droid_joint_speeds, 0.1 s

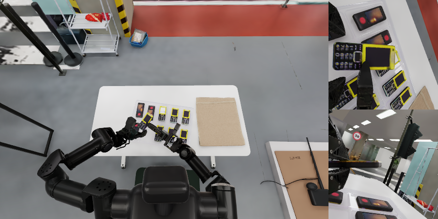R joints -12 -14 41 -86 -81 11 14, 464 137 127, 59 81 0, 30 -22 -93, 13. L joints -44 73 -63 -126 82 35 21, 443 178 121, 56 -38 -74, -55 -83 1, 78. Camera 66 -10 1243, 42 3 -91, 3 -100 -2

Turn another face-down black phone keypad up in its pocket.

[0.00, 0.00, 0.00, 0.00, 0.00, 0.00, 0.00, 1.00, 0.01, -0.05, -0.02, 0.04, -0.03, 0.01, 0.01, 0.17]
